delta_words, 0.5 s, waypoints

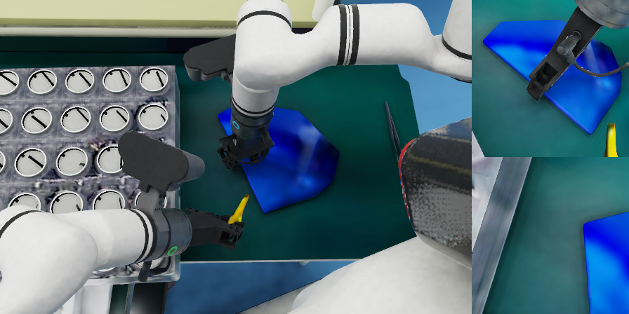R 41 676 278, -1 100 0, 92 1 39, 29. L 18 618 151, 52 81 26, 80 -36 -48, 17. Camera 700, 4 92 39, 100 -4 0

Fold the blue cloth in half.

R down 4 near 2 tipaway 0 close 29 L right 0 close 13
